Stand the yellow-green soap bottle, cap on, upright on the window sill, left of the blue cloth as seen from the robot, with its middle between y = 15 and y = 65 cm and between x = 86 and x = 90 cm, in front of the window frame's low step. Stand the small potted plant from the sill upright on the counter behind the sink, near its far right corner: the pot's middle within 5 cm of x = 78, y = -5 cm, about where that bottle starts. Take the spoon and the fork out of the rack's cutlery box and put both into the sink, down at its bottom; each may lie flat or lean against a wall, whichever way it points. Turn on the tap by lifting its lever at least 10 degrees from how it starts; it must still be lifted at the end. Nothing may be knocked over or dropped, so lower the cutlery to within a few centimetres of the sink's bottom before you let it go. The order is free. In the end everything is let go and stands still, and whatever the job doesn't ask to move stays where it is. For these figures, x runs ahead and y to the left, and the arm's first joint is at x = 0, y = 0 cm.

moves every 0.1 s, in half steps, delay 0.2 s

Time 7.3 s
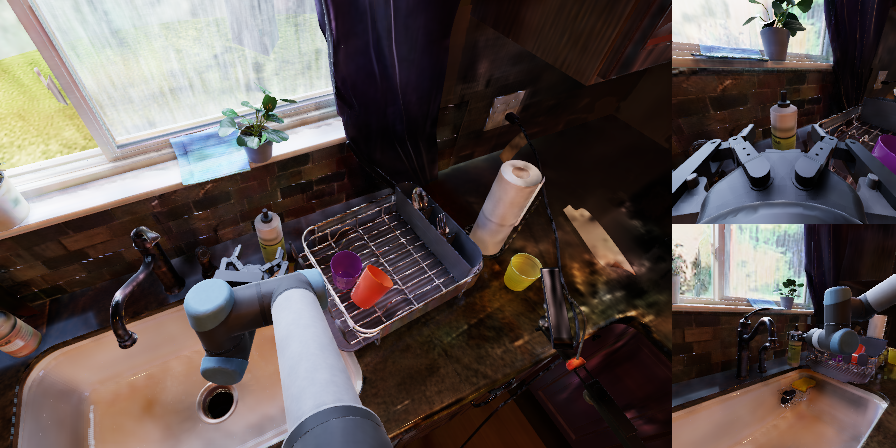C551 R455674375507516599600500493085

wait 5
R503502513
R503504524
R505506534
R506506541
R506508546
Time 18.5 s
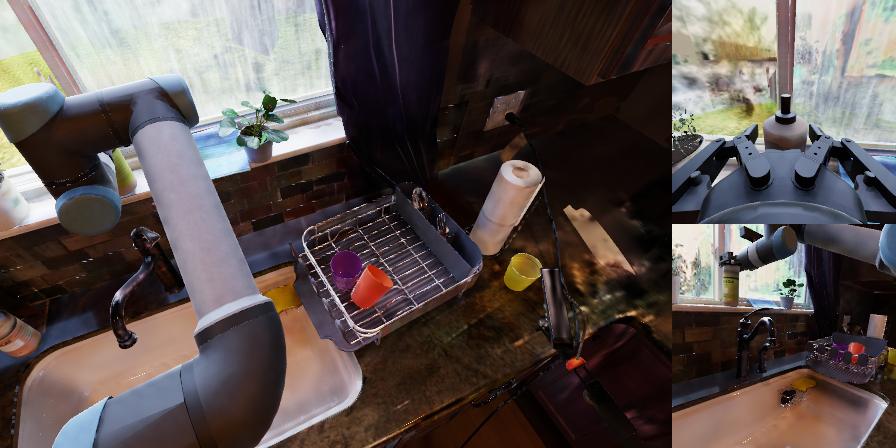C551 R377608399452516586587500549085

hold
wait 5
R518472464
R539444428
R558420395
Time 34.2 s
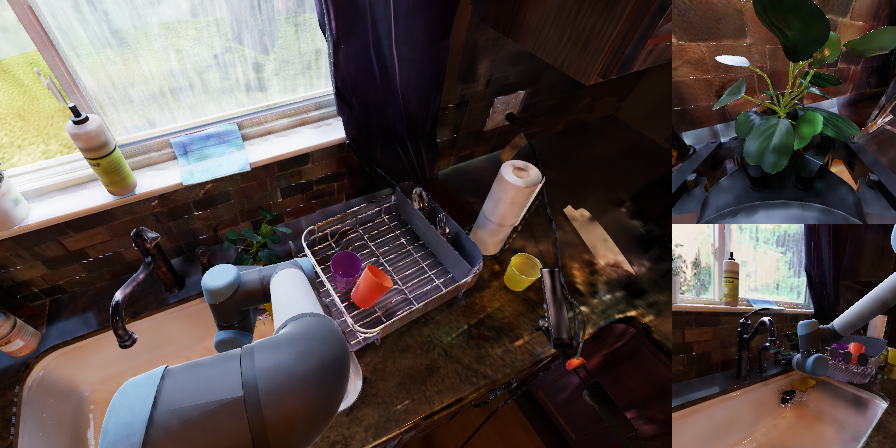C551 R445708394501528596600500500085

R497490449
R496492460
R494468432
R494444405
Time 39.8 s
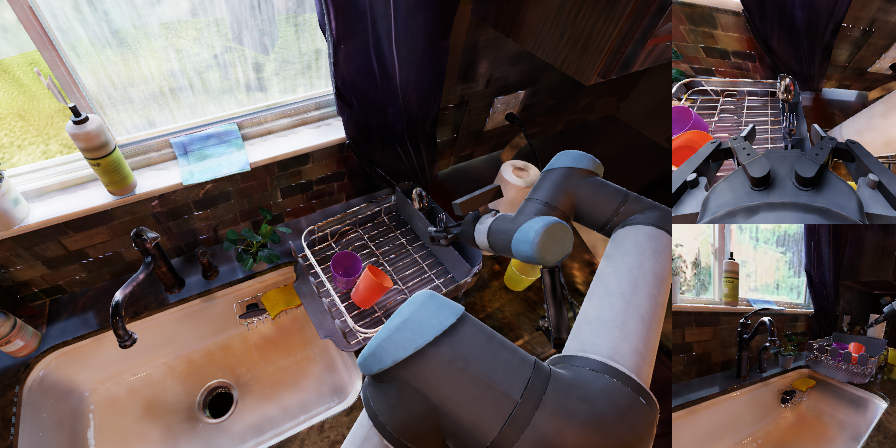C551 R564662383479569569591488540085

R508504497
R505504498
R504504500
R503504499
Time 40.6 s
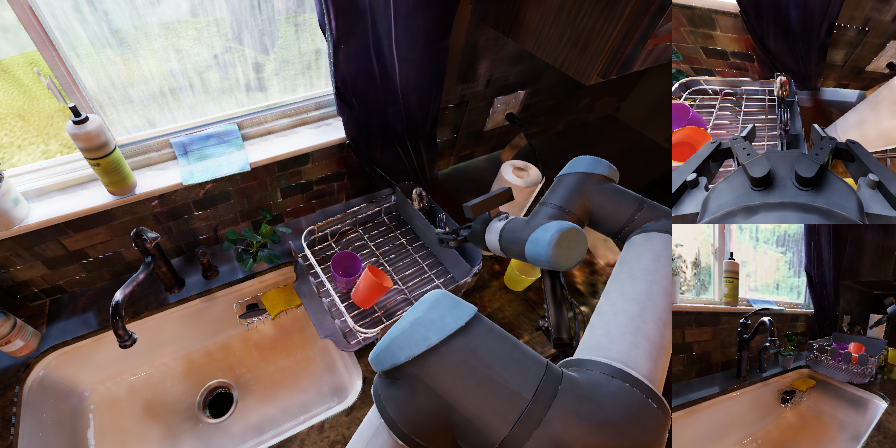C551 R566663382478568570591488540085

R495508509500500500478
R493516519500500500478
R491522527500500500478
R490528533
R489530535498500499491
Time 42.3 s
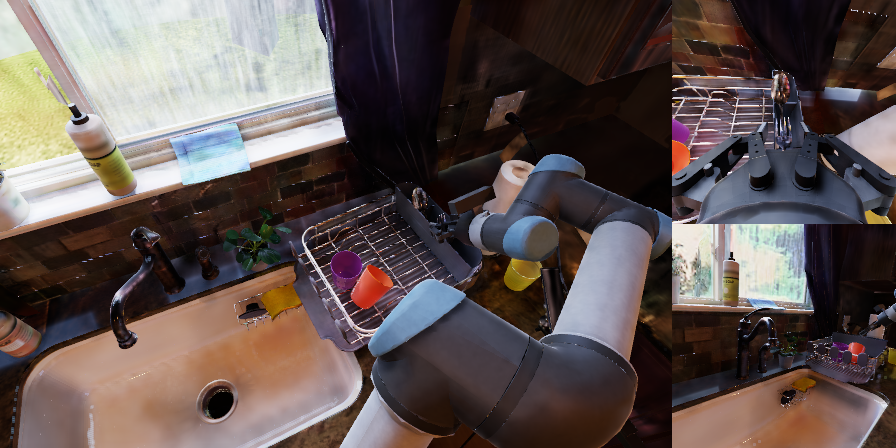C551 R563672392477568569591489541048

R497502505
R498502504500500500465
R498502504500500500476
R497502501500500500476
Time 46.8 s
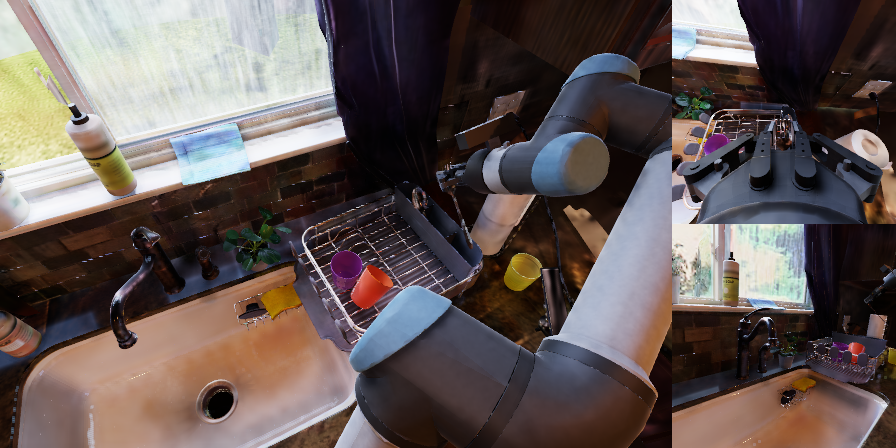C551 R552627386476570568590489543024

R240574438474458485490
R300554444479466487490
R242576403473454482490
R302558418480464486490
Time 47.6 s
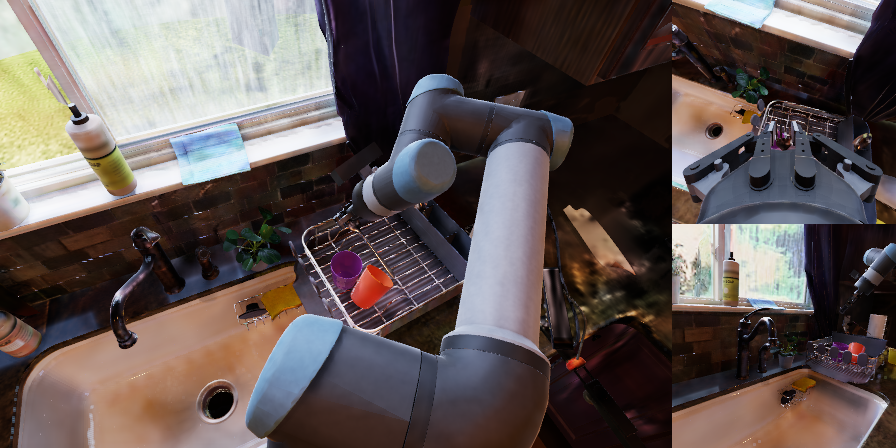C551 R497645370467585542570492571024

R287582301476444472490
R341562339482456478490
R323576283479444471490
R372556328485458477490
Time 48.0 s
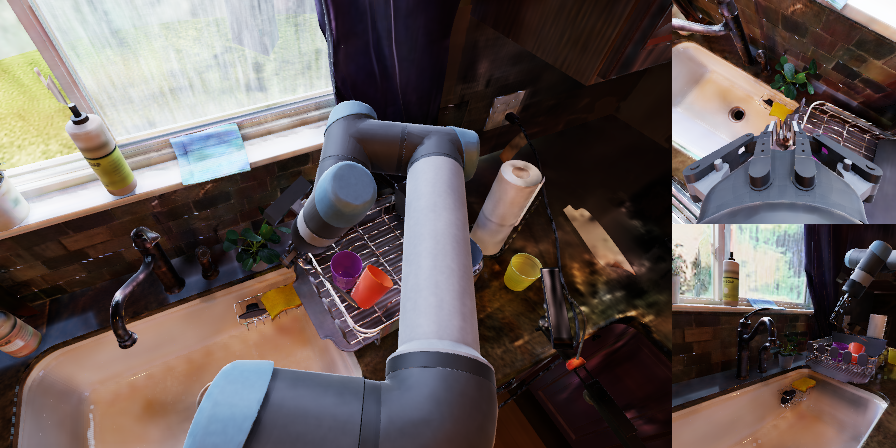C551 R472654351468591527554494584024

R367568280481446470490
R377574250481440466490
R409558295485450472490
R424558287485450472490
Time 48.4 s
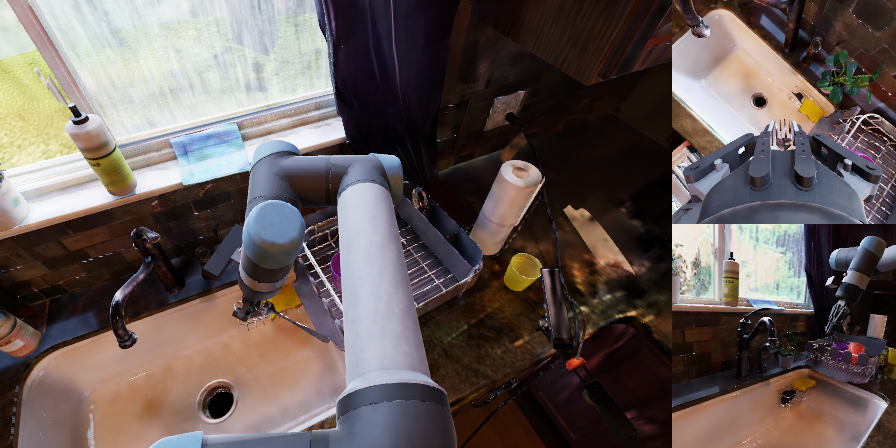C551 R455662327475596513535496594024

R446550309488454474490
R463540342492462480490
R478526388496472485490
R488514431498484490490
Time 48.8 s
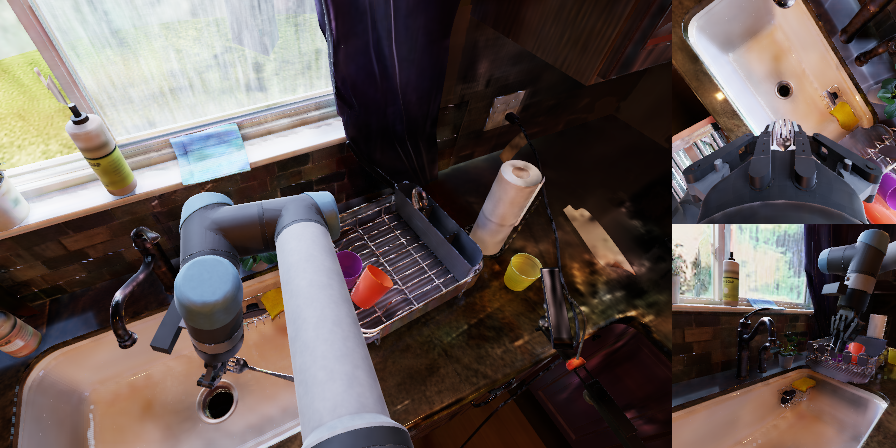C551 R446670302484599503514500599024

R494506463500492496490
R497500483
R498498490
R500496496
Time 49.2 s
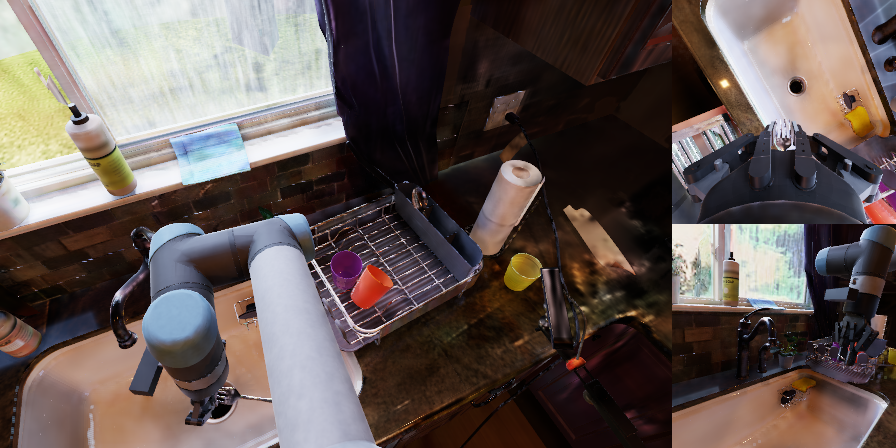C551 R444672294487599500508501600024

R499496497
hold
hold
hold
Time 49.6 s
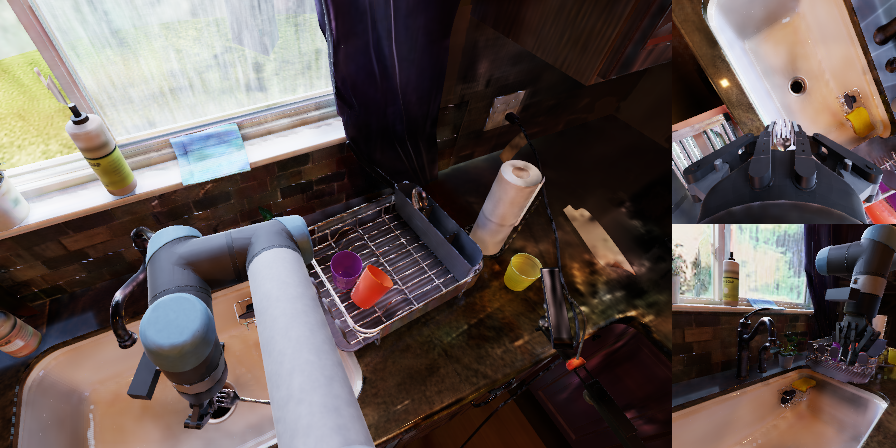C551 R444672293488599501507500600024

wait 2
R494520508500498500490
R477572524499492497490
R452650543499484497490
R426740554500474496490
R435714544500478496490
R423776533500472496490
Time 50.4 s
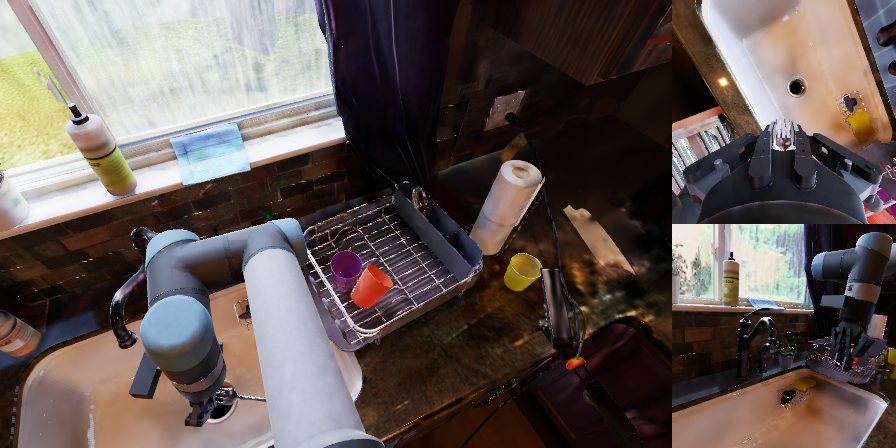C551 R441682297488599501504500600024

R443712516500478496490
R436770499498474495490
R453708492497480496490
R449760472498476495490
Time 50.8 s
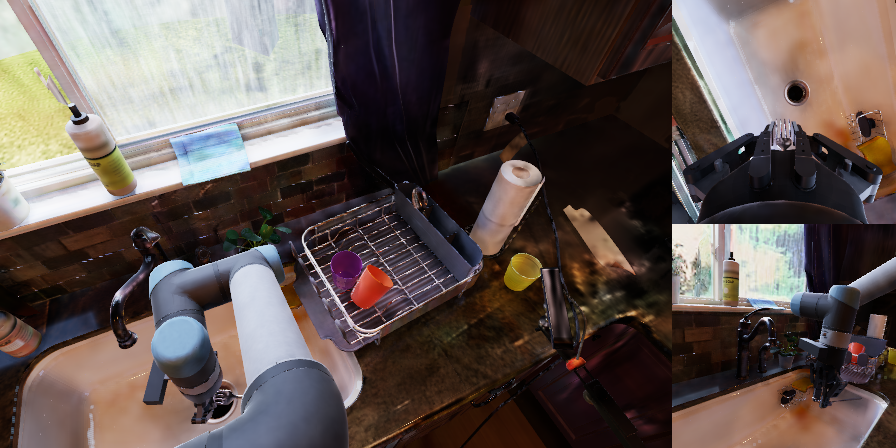C551 R432711301490599500493499600024

R464700473499480497490
R466732456500478496490
R472732445500478496490
R479706444500480496490
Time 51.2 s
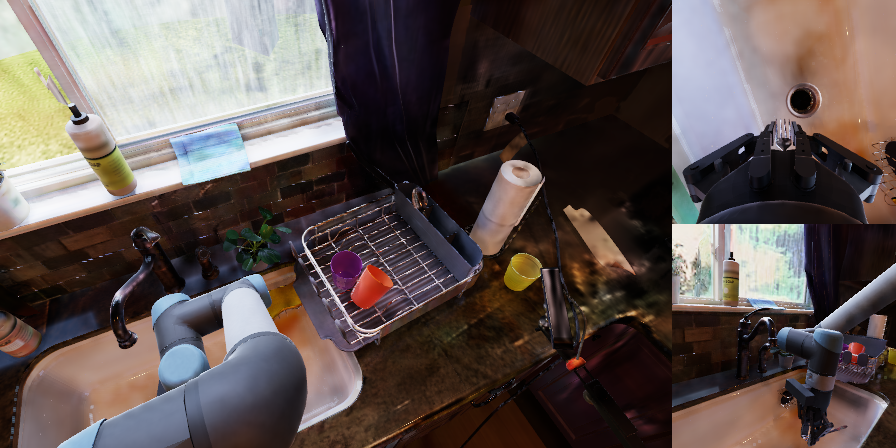C551 R426738299491600499484500599024

R487652455499486497490
R494596468499490497490
R499554479498494499490
R502528487
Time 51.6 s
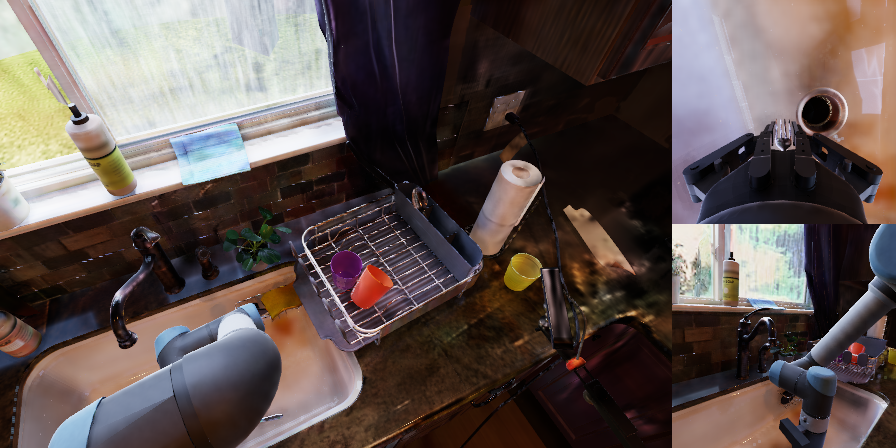C551 R424760294493600499477499597024

R502516492
R503510495
R503506495
R502504496
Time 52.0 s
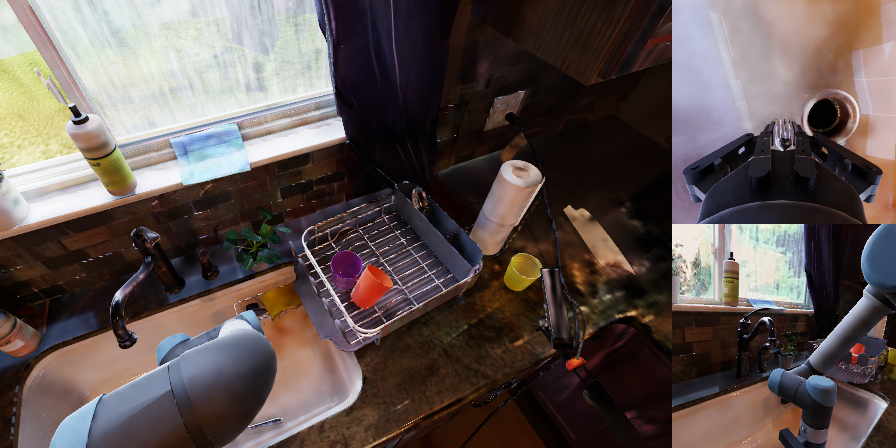C551 R424763293493600499476500597024

hold
hold
hold
hold
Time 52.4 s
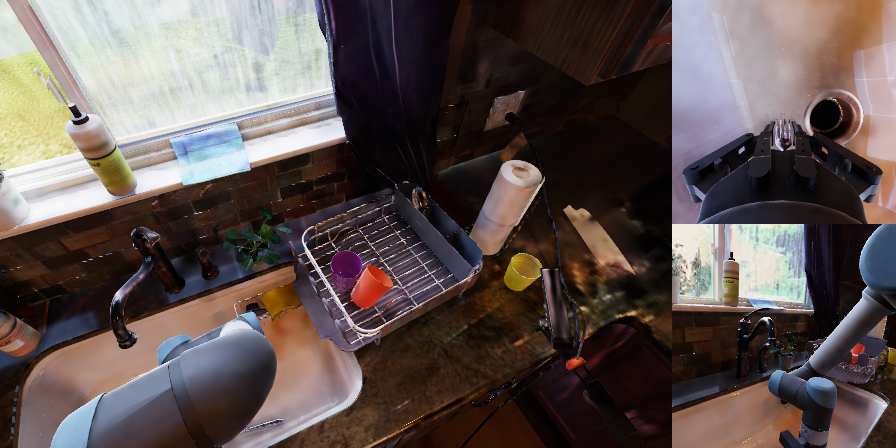C551 R424764292493600498476500597024

hold
R499504502
R499510502
R499516502
R499520502
R499516502500500500514
R499512502500500500514
R498508504500500500514
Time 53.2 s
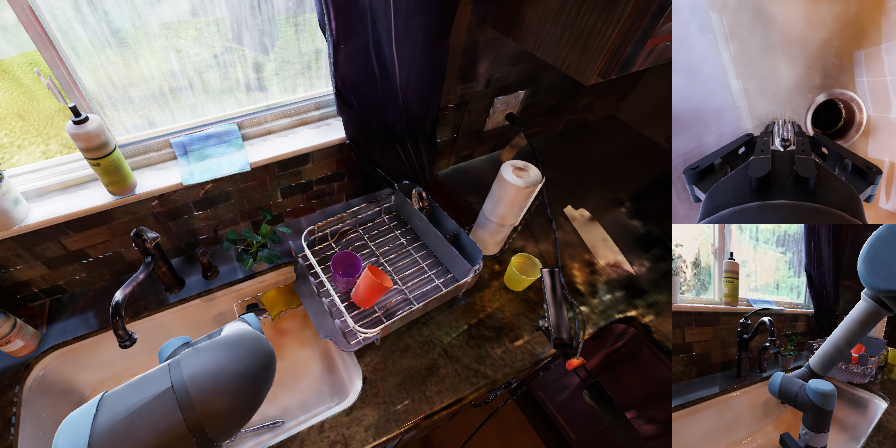C551 R424766292493600498476501597024

R498504504500500500514
R498502504502500501511
hold
hold
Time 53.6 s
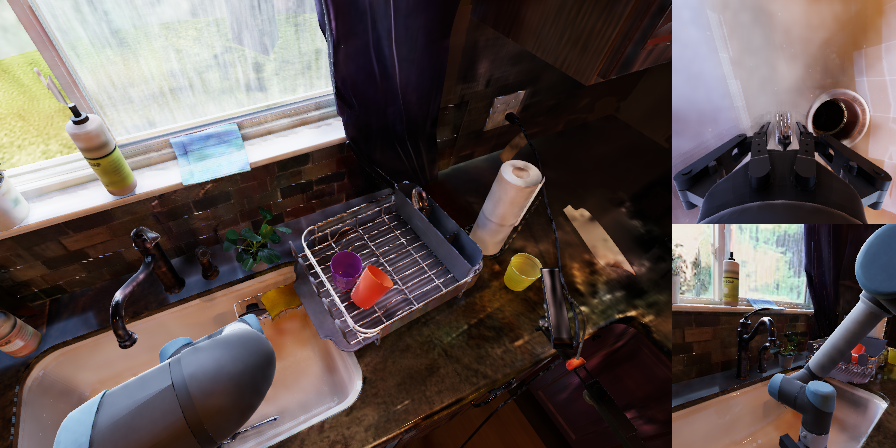C551 R424766292493600498476501597038

hold
hold
hold
hold
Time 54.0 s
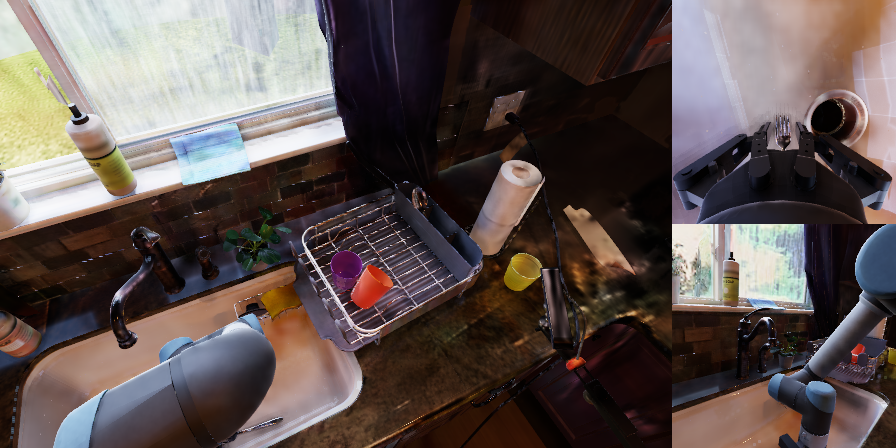C551 R424767292493600498476500597038

hold
R509452505500502500500
R519404512500504500500
R535364520500510500500
R551338528498514499500
R562328532498518499500
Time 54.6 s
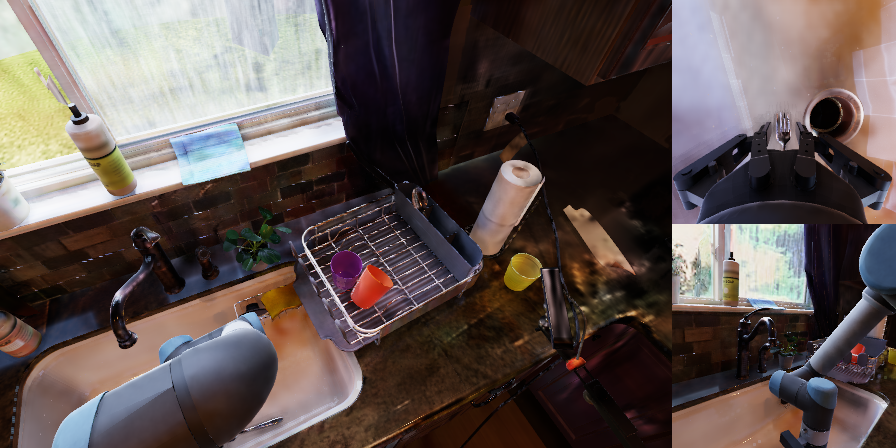C551 R425760293493600498477500597038

R552366526498514499500
R558364527500516500500
R561360526500518500500
R567346527501522503500
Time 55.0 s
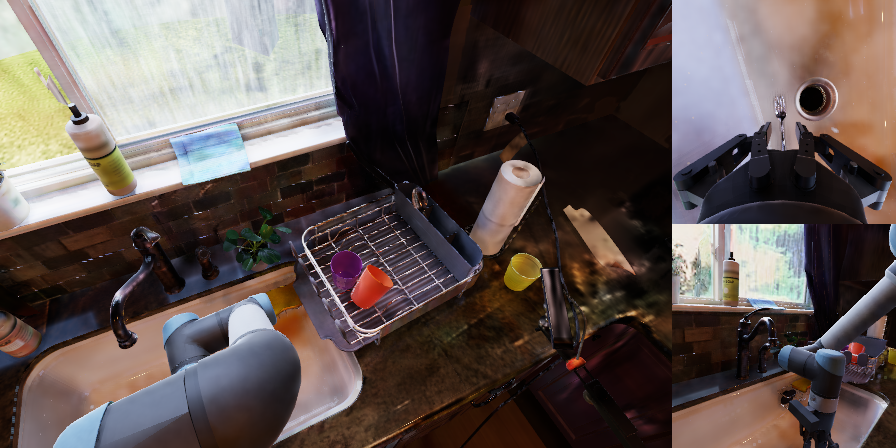C551 R431742297493600498483500599038

R571332524501530507509
R555368516501524507509
R555362512502530510509
R556358508502534514517
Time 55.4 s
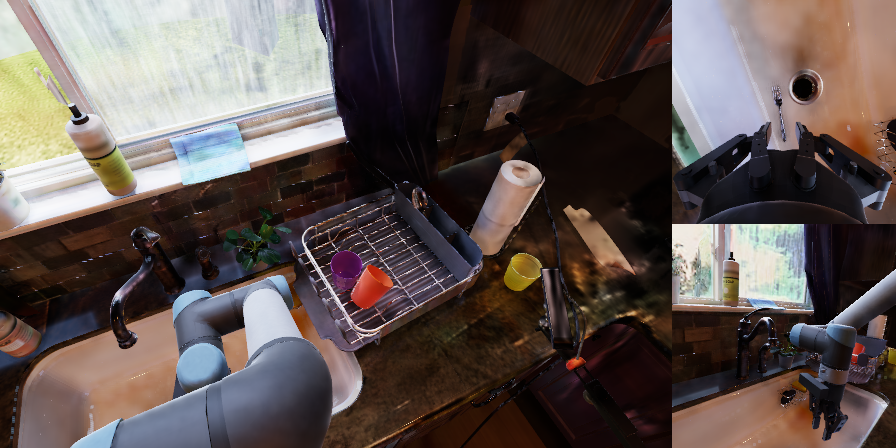C551 R439723300491600500493500600038

R562342506503540517509
R567330509504544520516
R553366506504536515516
R555364510504538515509
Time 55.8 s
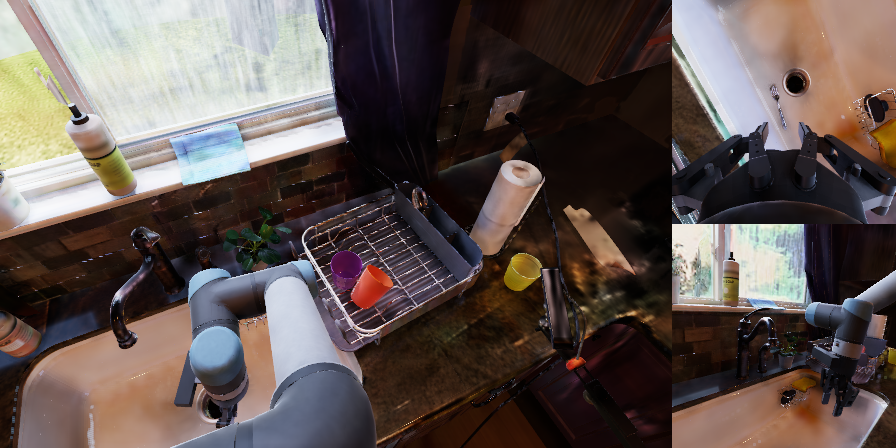C551 R446706301486599502507499600054

R561362522504538515508
R570350531504542518500
R578340546504546520500
R561374540504536515500
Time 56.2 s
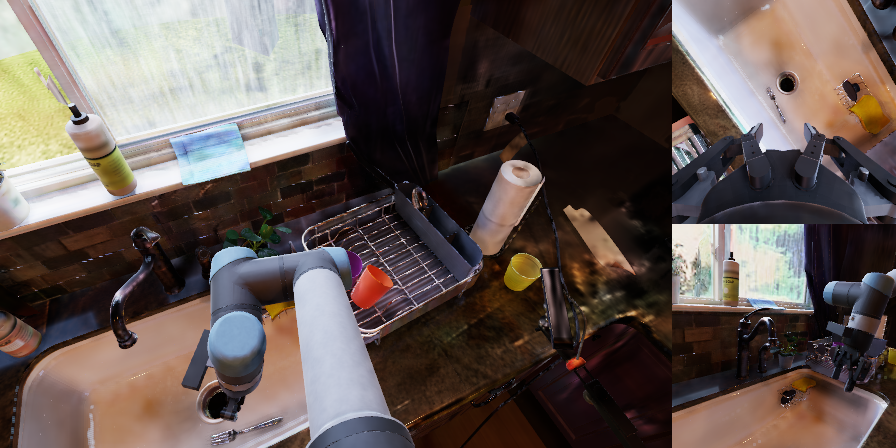C551 R453689303480598507523498597063

R564372546504538515500
R568370552504538518500
R577358561504542518500
R562386549504534515500
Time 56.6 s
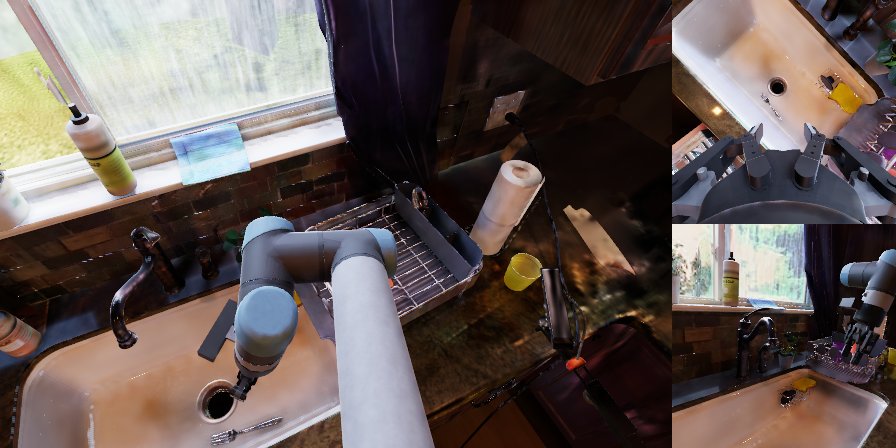C551 R461673308475596512539499592063

R545418536504524511500
R526450520502514505500
R512474511501506503500
R506486505
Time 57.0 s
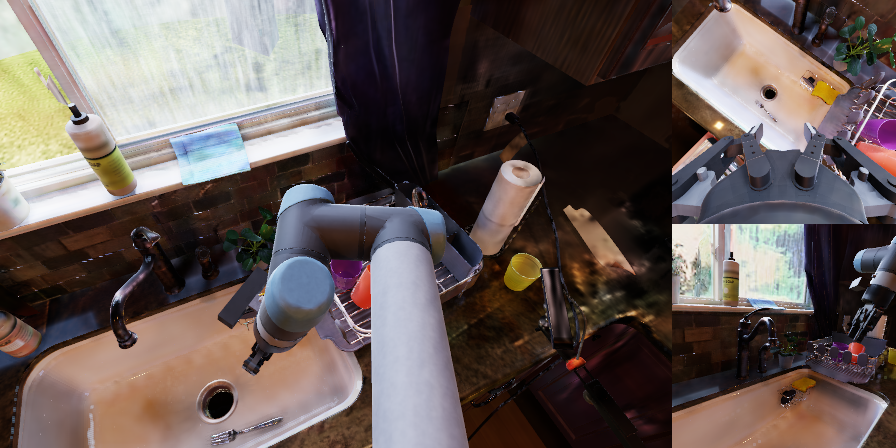C551 R468661314471594517550500586063

R503492504
R501494503
hold
hold
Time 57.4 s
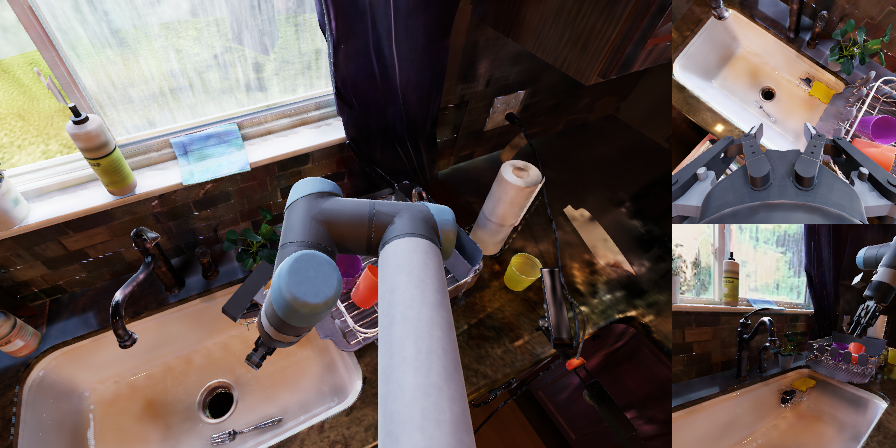C551 R469659315471594517551500586063

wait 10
R512504530504506502500
R548506614515522510500
R611508728531544518500
R607506715529540517500
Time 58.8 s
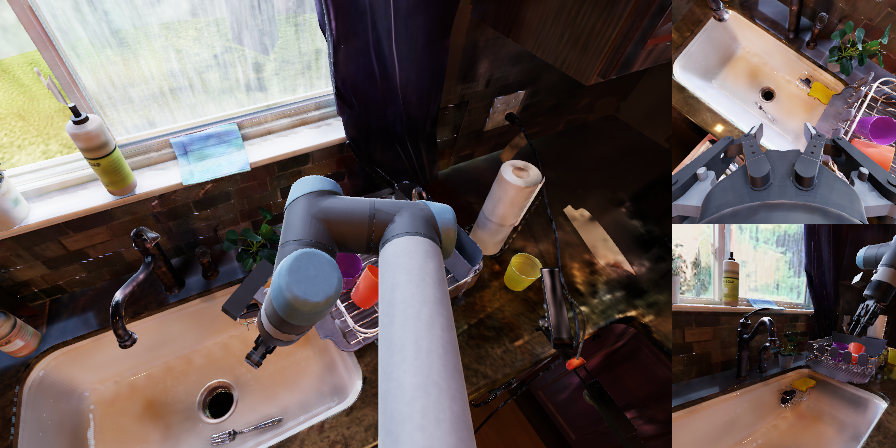C551 R470659317471594519552499585063

R685508799543556522500
R654504732534544517500
R624502672525534513500
R699506723537544516500
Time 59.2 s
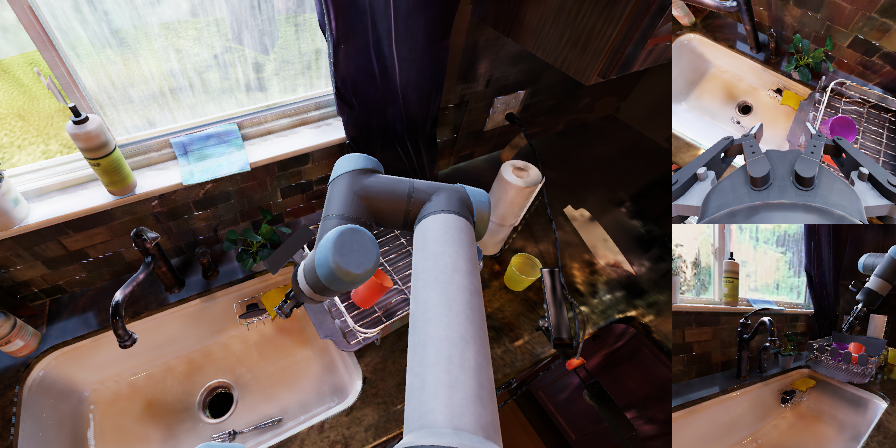C551 R485660346469587537568493573063

R664504672529534513500
R763510733543548517500
R718508681536538514500
R670506633527528509500
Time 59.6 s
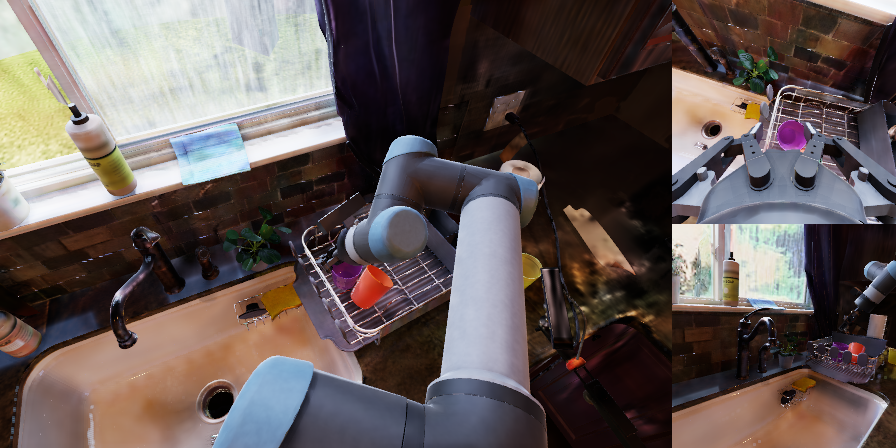C551 R505661370471580553579489560063

R727510646533534510500
R677506607525526508500
R729510620531532509500
R710508599528528507500
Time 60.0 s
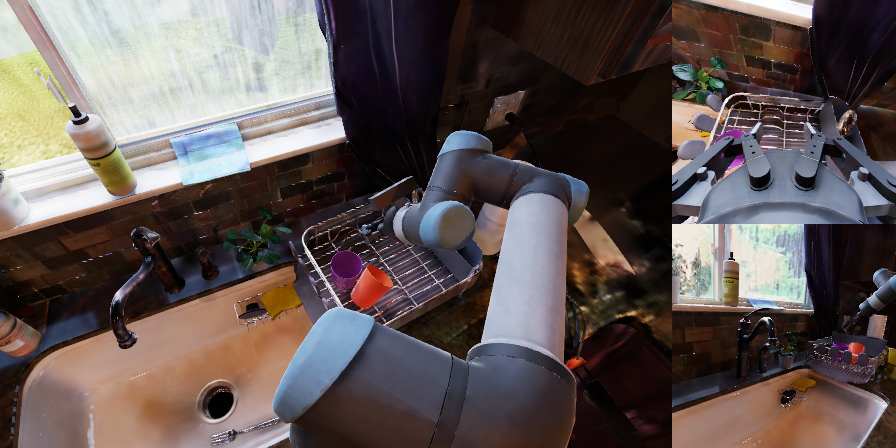C551 R529663389476570567587485547063

R664506574522520505500
R611504547514514503500
R563500525508508502500
R534500513504504500500
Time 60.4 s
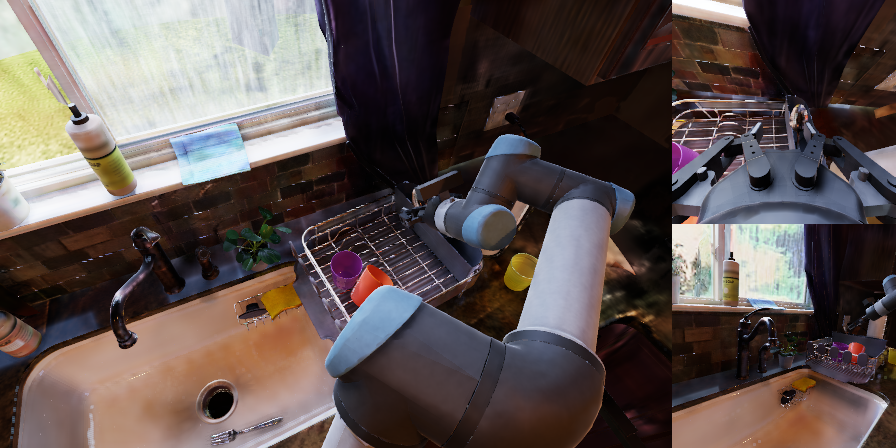C551 R551664400482562576592483536063

R518498505
R512498504
R508498502
R504498500
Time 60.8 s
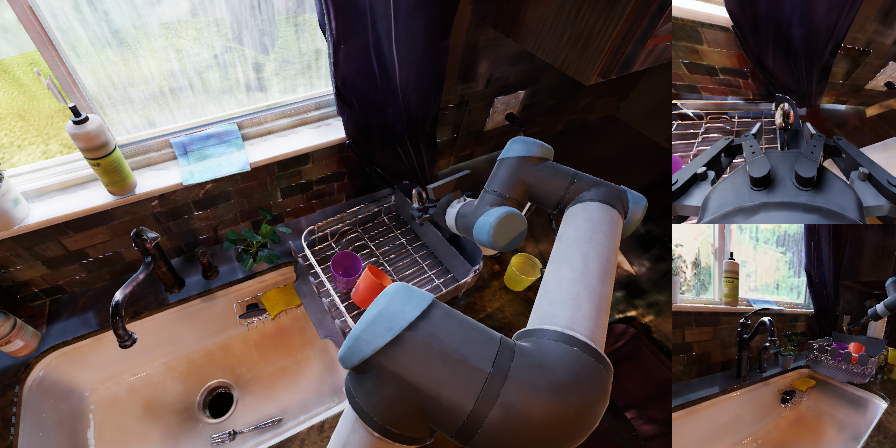C551 R555664401483561577592482534063

hold
hold
hold
hold
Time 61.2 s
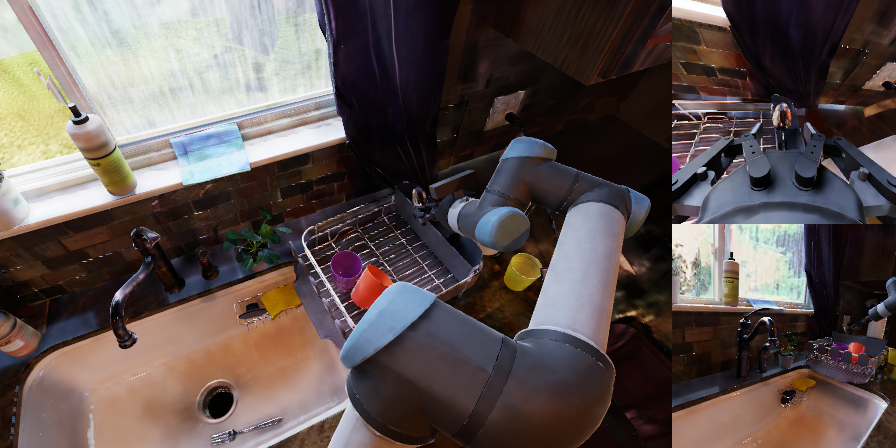C551 R556664401483561578592482534063

R494506508
R491514518
R488520528
R487524534
R487528538
R486528540
R486530540
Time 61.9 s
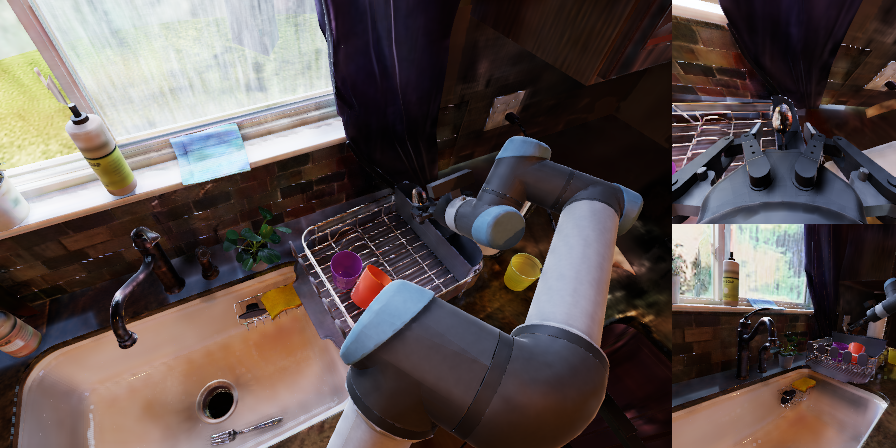C551 R555666405483561578592483534063

R486530540
R486528540
R487528538
R489526535
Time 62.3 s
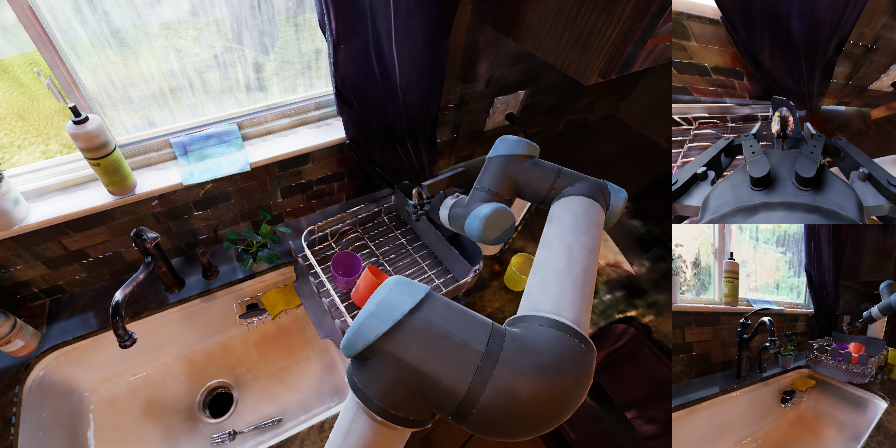C551 R554669409483561578592483534063

R490522529
R492516521500500500460
R493512514500500500460
R495508509500500500460
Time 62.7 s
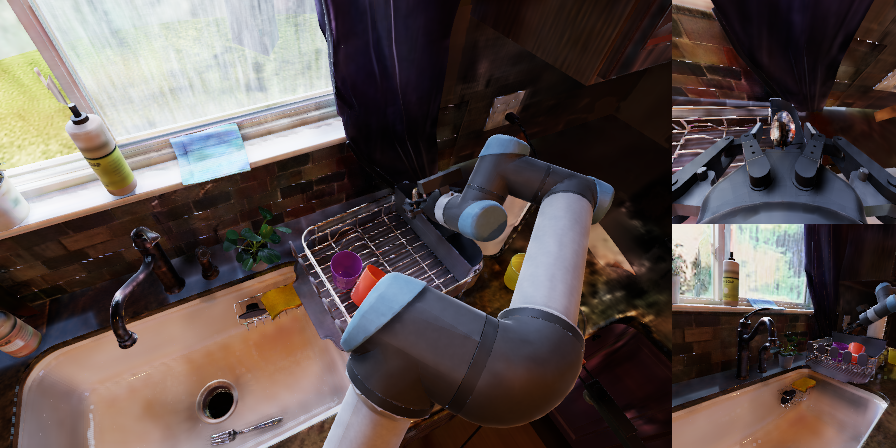C551 R553672413483561578592483534063

R497504505
R498504504500500500460
R496502503500500500462
R497502501500500500462
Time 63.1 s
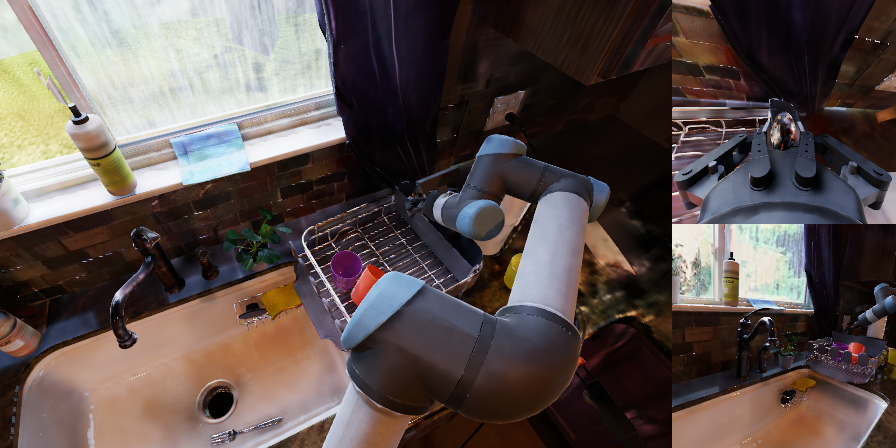C551 R552673414483561578592483534038

R497502501500500500462
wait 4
R500482500
R500462500
R500428500
R501398498
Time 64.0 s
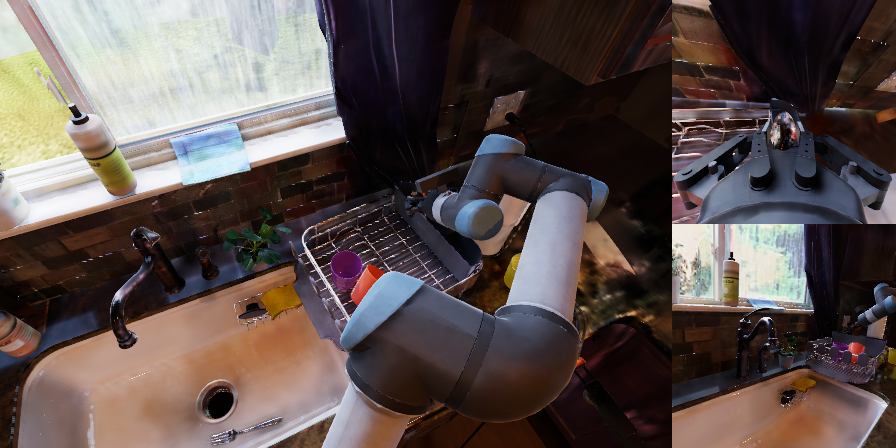C551 R552672414483561578592483534038

R499362497
R499334497
R488316485
R488354485
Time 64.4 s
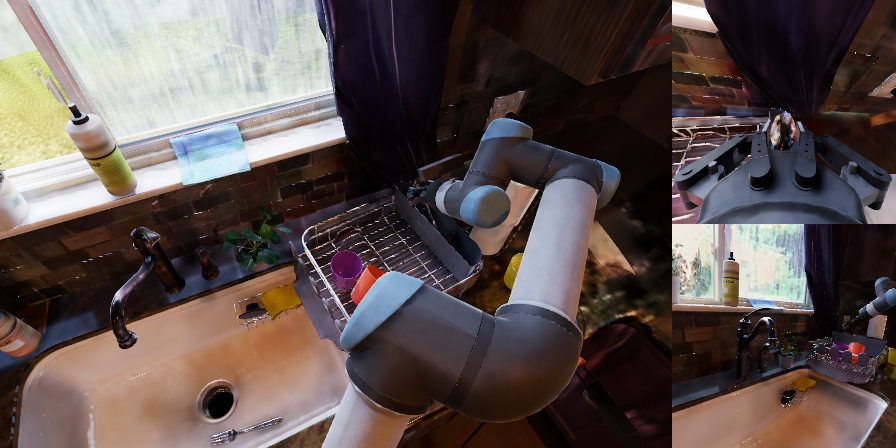C551 R552660414483561577592483534038

R477352475
R462352461
R448340447
R455370452
